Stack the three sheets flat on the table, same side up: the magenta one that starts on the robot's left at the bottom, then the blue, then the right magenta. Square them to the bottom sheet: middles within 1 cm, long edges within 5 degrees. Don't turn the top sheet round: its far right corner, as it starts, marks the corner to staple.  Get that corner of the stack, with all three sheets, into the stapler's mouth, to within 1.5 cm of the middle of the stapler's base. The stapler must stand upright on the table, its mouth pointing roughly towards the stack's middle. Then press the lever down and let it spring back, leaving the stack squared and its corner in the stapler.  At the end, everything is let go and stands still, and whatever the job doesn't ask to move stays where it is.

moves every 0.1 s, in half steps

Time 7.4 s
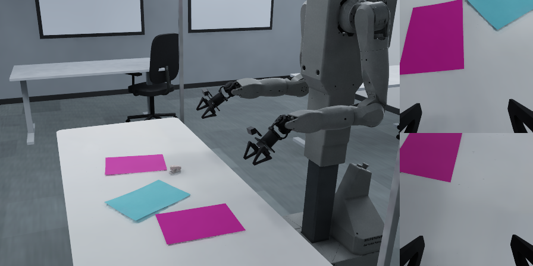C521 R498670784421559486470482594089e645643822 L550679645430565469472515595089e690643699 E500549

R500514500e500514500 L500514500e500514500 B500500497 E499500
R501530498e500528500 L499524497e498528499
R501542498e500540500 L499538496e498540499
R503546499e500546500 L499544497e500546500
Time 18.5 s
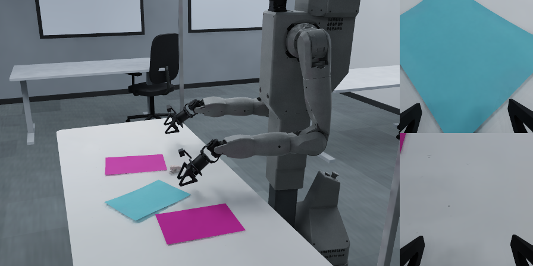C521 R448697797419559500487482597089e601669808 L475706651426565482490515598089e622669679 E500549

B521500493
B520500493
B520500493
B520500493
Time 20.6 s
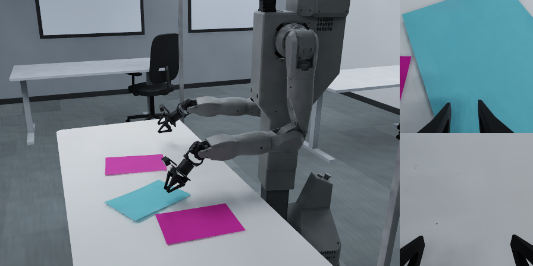C521 R439697800419559503490482598089e591669807 L462709636437571467459506591028e599669690 E500549

L494508479508484497500e476502501
L497510471506484497500
L507514453505478494500
L498506480504486498500
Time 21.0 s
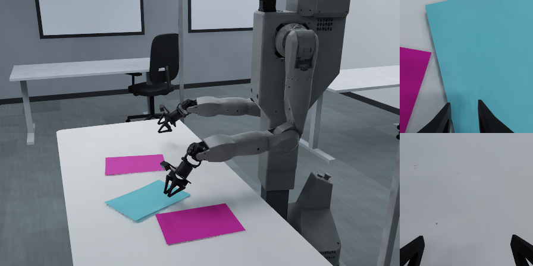C521 R439697800419559503490482598089e591669807 L463710628443573462448504586028e594669691 E500549

L493506495506492499500e489502489
L497508494506490499500e494504481
L503508478502490498500
L504504468500490498500
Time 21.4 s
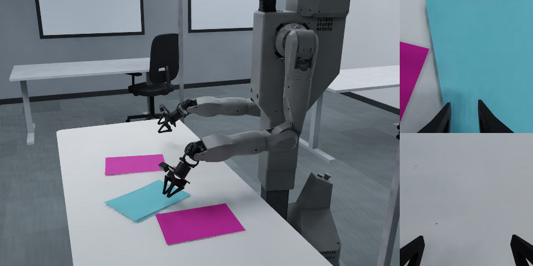C521 R439697801419559503490482598089e591669807 L462711628446575462444501583028e592669691 E500549

L501506478502492498500
L498506486502492498500e492502483
L499506490502492498500e497502477
L499506492
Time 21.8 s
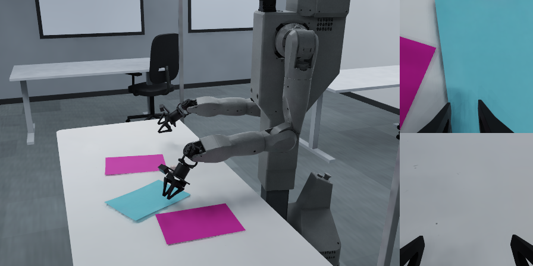C521 R439697801419559503490482598089e591669807 L462712627449577462440499580028e591669689 E500549

L499502488
L499502490
L499502494
L501502494
L501502494
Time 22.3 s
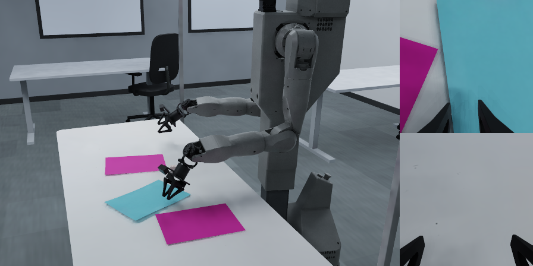C521 R439697801419559503490482598089e591669807 L462712626449577461439500580028e590669689 E500549

L501502494
L500502496
hold
hold
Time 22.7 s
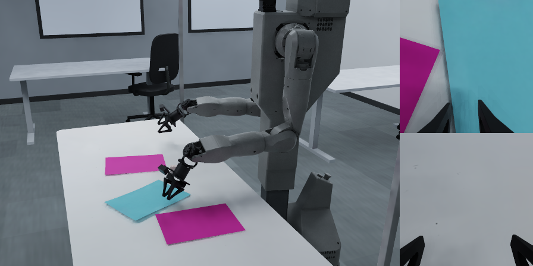C521 R439697801419559503490482598089e591669807 L462712626449577461439500579028e590669688 E500549

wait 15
L500510498
L500514496
L502518496500498500500
L504516496
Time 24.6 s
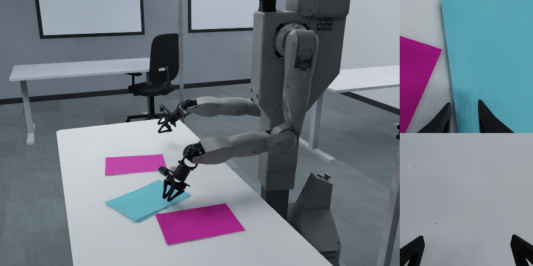C521 R439697801419559503490482598089e591669807 L463714624449576460438500579028e591669687 E500549

L508516501e515504474
L510518501500498500500e520506468
L511516495
L513520491
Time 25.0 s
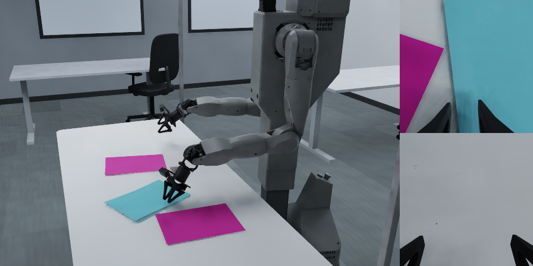C521 R439697801419559503490482598089e591669807 L463715624449576459437500578028e592669684 E500549

L500500500
L500500500
hold
L502504504
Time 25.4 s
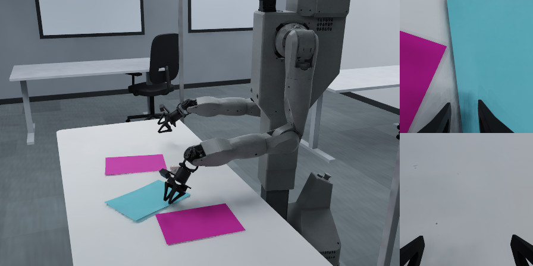C521 R439697801419559503490482598089e591669807 L464715623450576459437501578028e592669684 E500549

L502504504
L498508502
L494514499
L492516499
L492514499
L496512502e505502476
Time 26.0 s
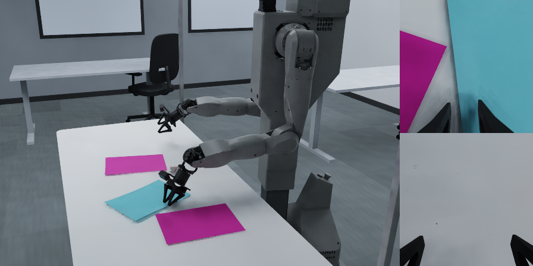C521 R439697801419559503490482598089e591669807 L463717622450576459437501577028e592669683 E500549

L498514502e509502475
L502516496
L505518493
L506520503
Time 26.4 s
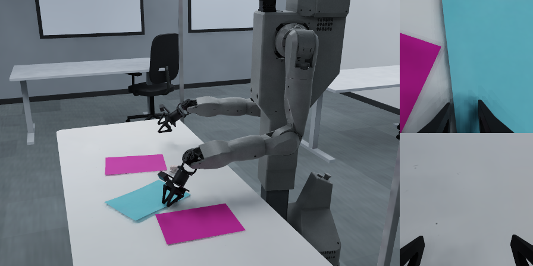C521 R439697801419559503490482598089e591669807 L462719623449576459437500578028e592669680 E500549

L507520505
L509520505
L511522505e516504486
L500500500500500500500
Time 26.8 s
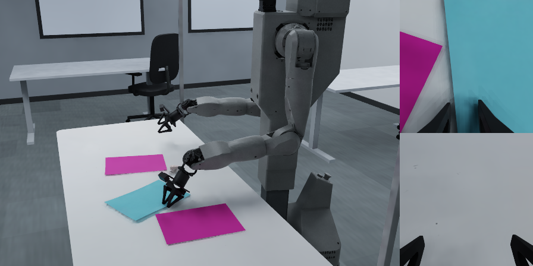C521 R439697801419559503490482598089e591669807 L462719623449575458437500577028e593669679 E500549

L500500500
hold
L501506506
L501506506
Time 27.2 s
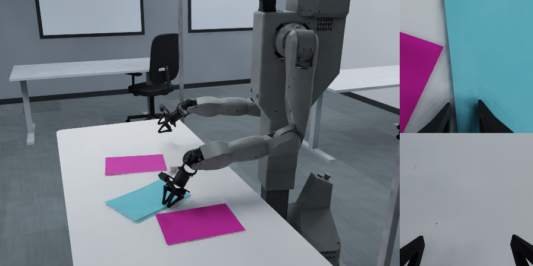C521 R439697801419559503490482598089e591669807 L462719622449575458437501578028e593669678 E500549

L501508506500500500472
L504508504500500500472
L502506504500500500485
L502506502500500500492
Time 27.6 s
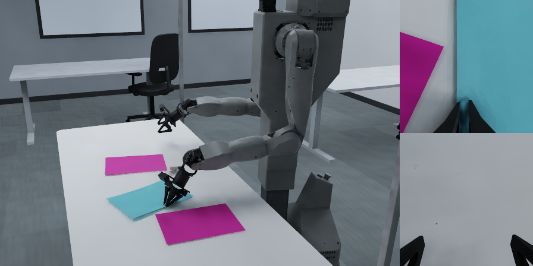C521 R439697801419559503490482598089e591669807 L462719622449575458437501578008e593669678 E500549

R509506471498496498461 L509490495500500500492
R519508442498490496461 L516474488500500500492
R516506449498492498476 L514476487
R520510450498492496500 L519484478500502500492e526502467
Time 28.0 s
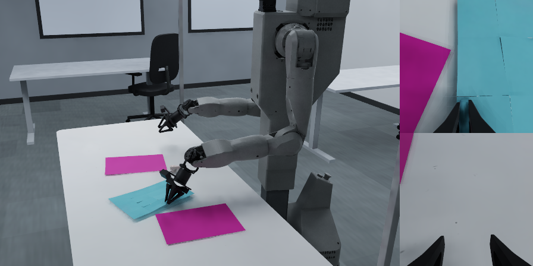C521 R441697792420560498485483597048e592669806 L464715622449575459437500578008e596669676 E500549

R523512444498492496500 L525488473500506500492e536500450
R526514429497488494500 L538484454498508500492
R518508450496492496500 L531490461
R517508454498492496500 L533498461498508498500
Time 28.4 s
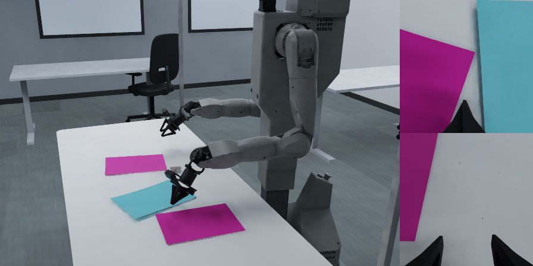C521 R445698781422563492478485597050e594669804 L470713614447575460440500580000e602668668 E500549

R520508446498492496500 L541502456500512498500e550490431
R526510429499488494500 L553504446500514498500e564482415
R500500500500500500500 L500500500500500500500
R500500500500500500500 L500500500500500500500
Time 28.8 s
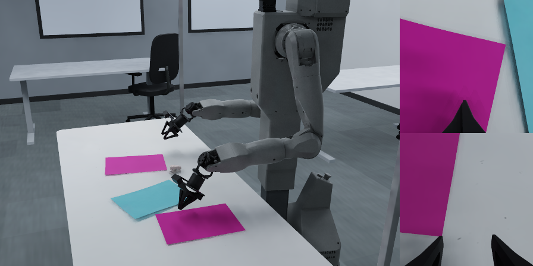C521 R447698773424564488474487596050e595669802 L476713608447576463443501582000e609666659 E500549

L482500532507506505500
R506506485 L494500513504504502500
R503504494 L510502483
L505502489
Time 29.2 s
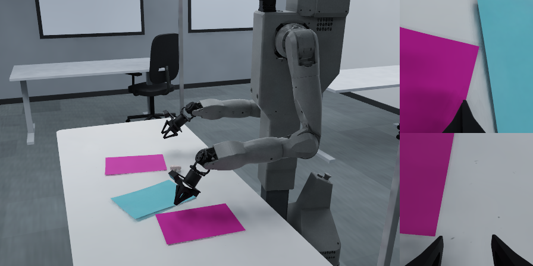C521 R447698773424564489474485595050e595669803 L473712613444576467446496584000e608666660 E500549

L502504496
L502504496
L502504498
hold
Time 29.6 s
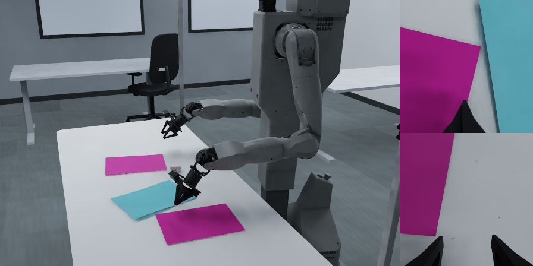C521 R447698773424564489474486595050e595669803 L473712613444576467446497584000e608666661 E500549

L500504500
hold
L492504513496496502528
L489504525491492505528
L486504531495494506522
L488510539500494504500
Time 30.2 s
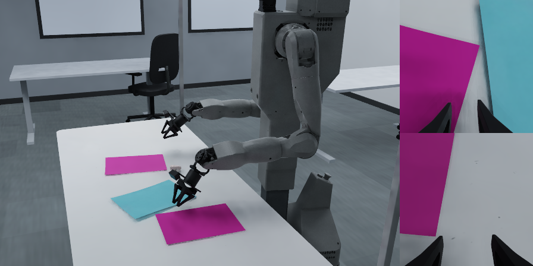C521 R447698773424564489474486595050e595669803 L473713615445574461442501582026e608667664 E500549

L487504525496492504500e493506511
L486502521495492506500e493504505
L485502522498496504500
L491502511
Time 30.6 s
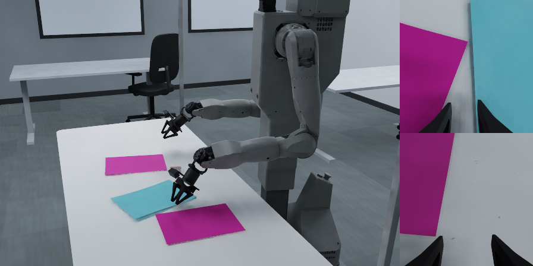C521 R447698773424564489474486595050e595669803 L471714620445572457439502580026e607668666 E500549

L491506505498498502500
L491512509
L495516507
L495510509
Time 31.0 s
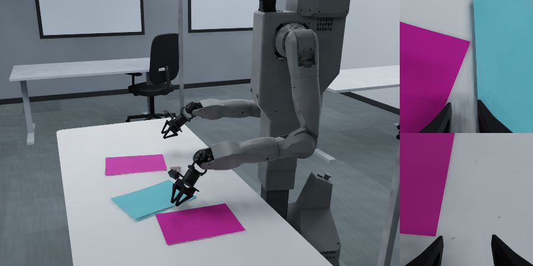C521 R447698773424564489474486595050e595669803 L471715619446571454438503578026e606668666 E500549

L493502507
L493500505
L493500505
L493500505
L495502506
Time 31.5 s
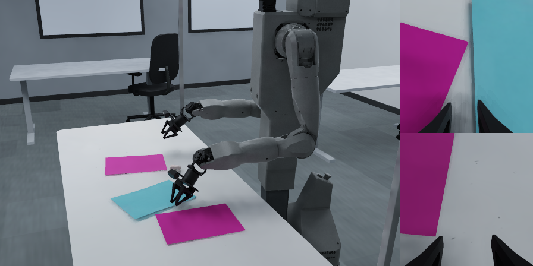C521 R447698773424564489474486595050e595669803 L471715619446571455438503578026e606668667 E500549

L498502502
hold
hold
hold
hold
L500504500
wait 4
L495504506500498502500
L491504509
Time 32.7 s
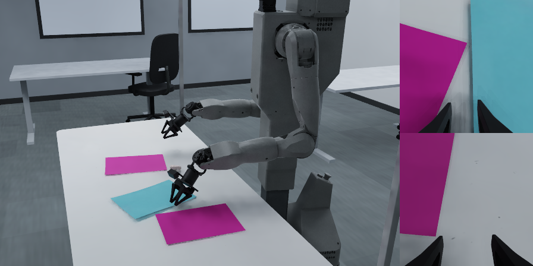C521 R447698773424564489474486595050e595669803 L470715620445570454438502578026e606668667 E500549

L490504513502498500500
L488506513
L489506511502498502500
L493508509
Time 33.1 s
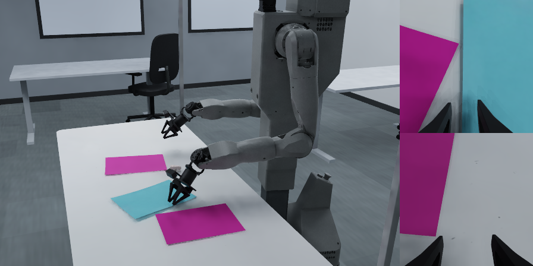C521 R447698773424564489474486595050e595669803 L468716622445570455437501578026e604668669 E500549

L497510508
L499514506
L502514504
L504514504
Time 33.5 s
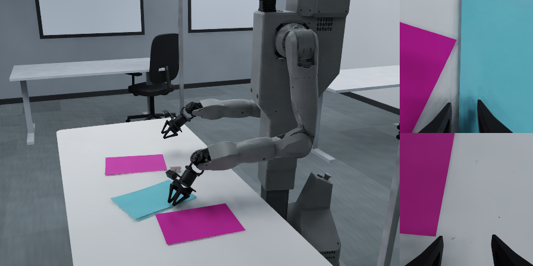C521 R447698773424564489474486595050e595669803 L468717623445570455437500577026e604668669 E500549

L504514504
L507516505
L507516505
L507514505
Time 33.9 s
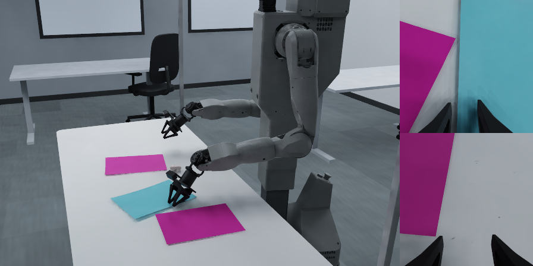C521 R447698773424564489474486595050e595669803 L468718623445570454437500577026e604668670 E500549

L509518505
L509518505
L509518505
L509520505
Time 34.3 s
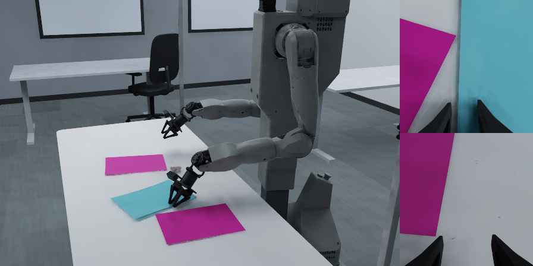C521 R447698773424564489474486595050e595669803 L468719623444569454436500577026e604668670 E500549

L511522507
L500500500500500500500
hold
hold
L502504502
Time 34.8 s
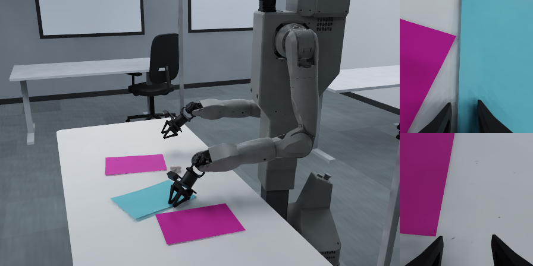C521 R447698773424564489474486595050e595669803 L468719623444568453436500577026e604668670 E500549

L502504502500500500473
L502504500500500500473
L502504502500500500485
L500504500500500500492
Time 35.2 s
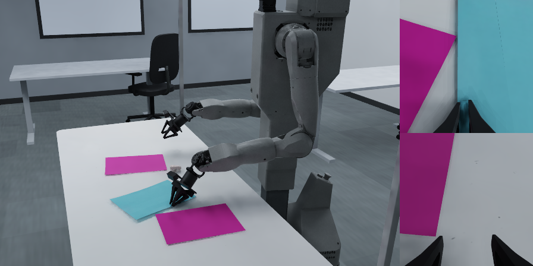C521 R447698773424564489474486595050e595669803 L468719623444568453436500577008e605668670 E500549

L500504500500500500492
L500504500500500500492
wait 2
R509506471498496498500 L507486493
R519508442498490496500 L514470483
R516506449498492498500 L512478487
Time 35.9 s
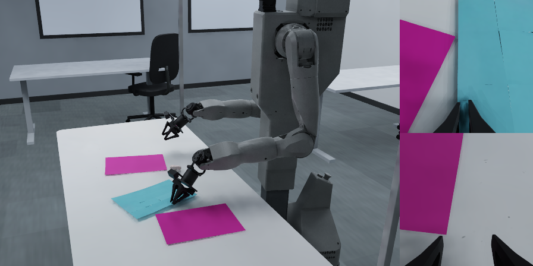C521 R449699769425565487472486595050e595669802 L469717624444569455437499578008e606668670 E500549

R516506449498492498500 L519486474498502500492
R516506449498492496500 L528486467498506500492
R521508436498490496500 L535486460498508498492
R522508432498490496500 L545490445498510498492
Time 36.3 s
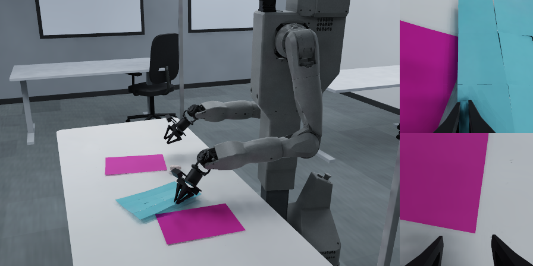C521 R454700756429567481464489593050e596670800 L474714618442569457440499580008e612667664 E500549

R522508428496488496500 L547496441498514498492
R522508430496488496500 L553500438498512498492
R520506432496490496500 L556504434496512498492
R520508432498490496500 L553502438498514498492
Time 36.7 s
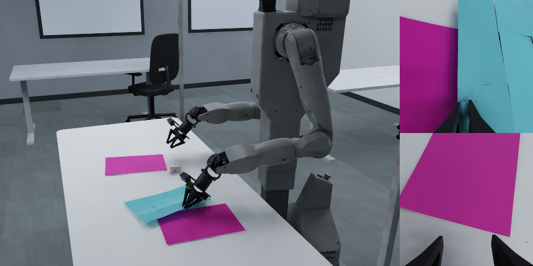C521 R458701742432569474457492590050e596670797 L483713608439570463448499585008e621663654 E500549

R520508432498490496500 L551500439498514498492
R522508430498488496500 L554500436496512498492
R520508432496488496500 L551498437496514498492
R519508436498490496500 L551500441498514498492
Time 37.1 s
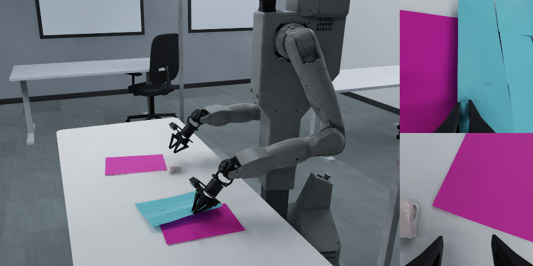C521 R463702730437570468450495587050e596670794 L491713598436571469456499590008e629658644 E500549

R520508434498490496500 L551500437498514498492
R519506436498490496500 L547500441498512500492
R514506443498492496500 L544504447496510498492
R509504459498494498500 L537506458498508498492
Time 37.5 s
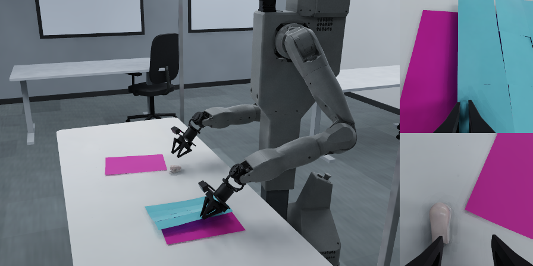C521 R467704716442572462444498583050e594670790 L501712587434571475464500593008e637650634 E500549

R508504469498496498500 L528504467498506498492
R507504477500496498500 L521502474498504500492
R504504480 L517502476498504500492
R502502482500496500500 L516502480
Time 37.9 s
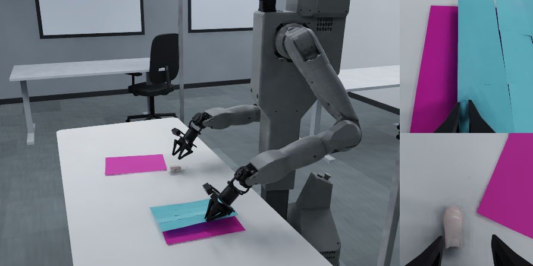C521 R469704712443573461442499582050e594670788 L504713584433571477467500595008e640646630 E500549

R502504484 L514502479498504500492
R504504486 L512502483
R503504488500498500500 L512502481500504500492
R504502486e491504505 L510500481
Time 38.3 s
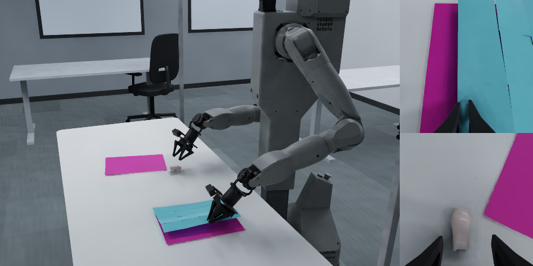C521 R470704709444573460441500581050e593669787 L507713581433571479470499595008e641645629 E500549

R501504490 L508502483
R496502496 L505502491
R496504504 L502502496
R495504506
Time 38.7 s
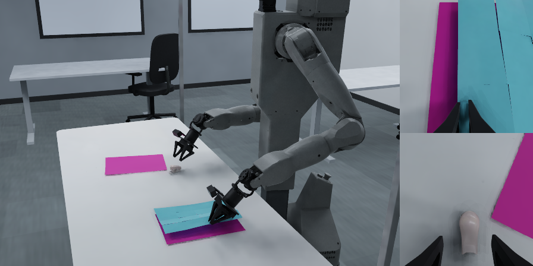C521 R470704707445572459440500580050e593669787 L507713580433571479470500595008e642644628 E500549

R497504506
R497504506
R498504504
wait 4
R498522498 L502508484
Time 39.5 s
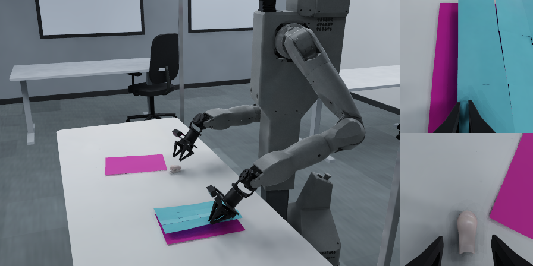C521 R470704708445572459440500580050e592669787 L507713580432571479470500595008e642644627 E500549

R494540497 L505514470
R491548493 L508516461
R487544488 L506514462498498498492
R487532488 L501508472
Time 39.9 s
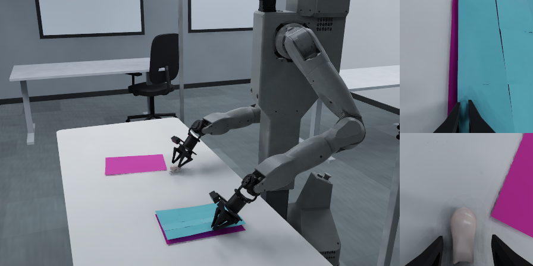C521 R468713708445573460440499580050e591669787 L510716574433572479470500595008e641643626 E500549

R489526489 L496504481
R495522489e485502504 L498504486
R499520492e487504509 L500506486
R499512494498498500468 L499504490500500500514
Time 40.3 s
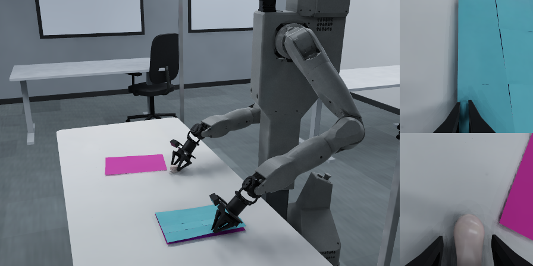C521 R467717705445573459440500580044e589669787 L510716571433572479470500595009e640642625 E500549

R500508502498498500468 L497502494500500500512
R500504504500500500481 L496502498500500502510
R500502500500500500492 L496502498
R500502498500500500492
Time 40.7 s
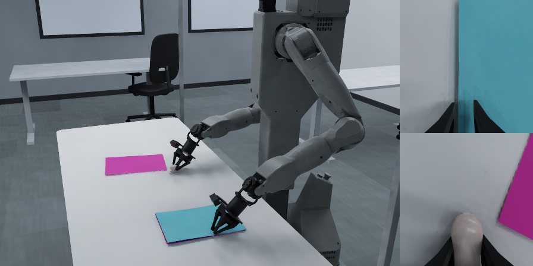C521 R467717706445573459440500580027e588669787 L510716570433571479470500595018e640642624 E500549

R500502498500500500492
hold
hold
R500480500 L500488500
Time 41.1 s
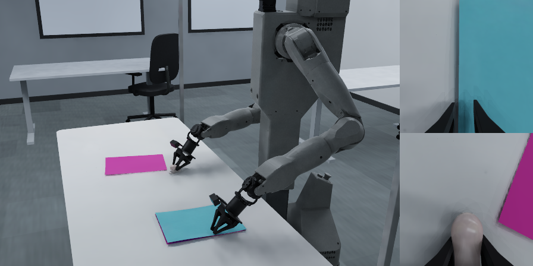C521 R467717706445573459440500580027e588669787 L510716570433571479470500595018e640642624 E500549

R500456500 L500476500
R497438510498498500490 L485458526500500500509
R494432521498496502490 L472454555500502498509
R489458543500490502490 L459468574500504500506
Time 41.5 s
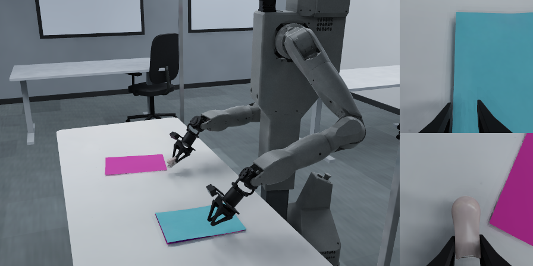C521 R467705708446572457438501579019e587669791 L506707574433571477469501595026e640642625 E500549

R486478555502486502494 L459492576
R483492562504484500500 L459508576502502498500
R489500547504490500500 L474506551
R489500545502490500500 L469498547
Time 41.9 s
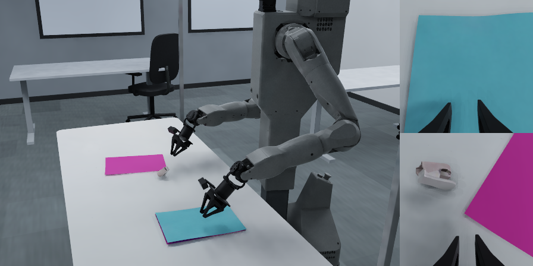C521 R464704718450573454432500573017e583669803 L500708587434572479470500596026e638646628 E500549

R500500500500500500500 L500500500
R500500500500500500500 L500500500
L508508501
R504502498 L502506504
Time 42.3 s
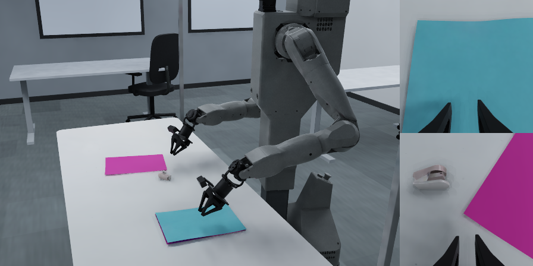C521 R464703718450573453431500573017e582669804 L499707587433571479470500596026e637646629 E500549

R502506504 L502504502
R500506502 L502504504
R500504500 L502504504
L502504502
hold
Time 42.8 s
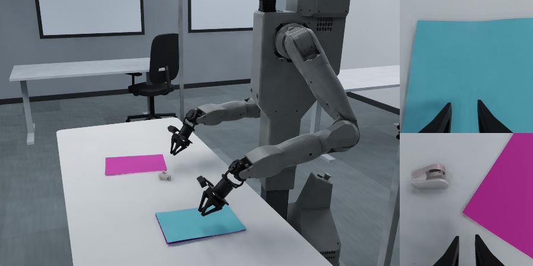C521 R464703719450573453431500573017e581668805 L499707587433571479470500596026e637646629 E500549

R495506475511500487540 L502504502
R489516458521500478540 L500504502
R479496455514500485540 L500504500
R473492457520498480538e261390604 Le494488503
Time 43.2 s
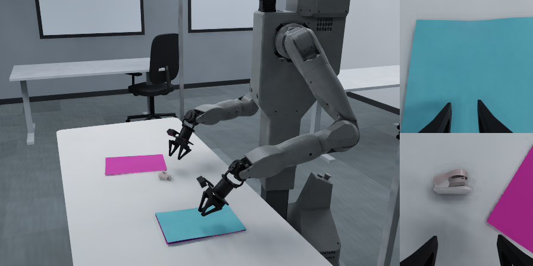C521 R466703708458578454430504571069e569666806 L499707587433572479471500596026e637646629 E500549

R456514483539504472527e226356580 Le494488503
R455524469549504461512e196328535
R460528447555504454500e180306487 L496492500
R464530460553504458500e204312481 L496496500
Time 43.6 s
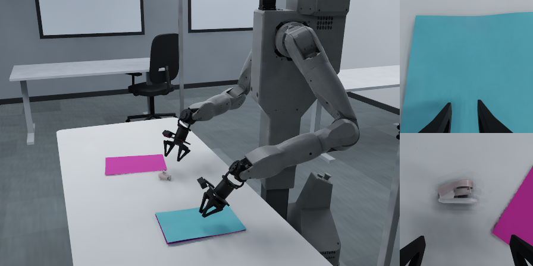C521 R465702702464583457429505570087e550657811 L499708588434572479471501596026e637645629 E500549

R455532467559506454500e202294451
R444530476566508453500e204276427
R437528483568508453500e217266406
R434522495565510459500e241272405
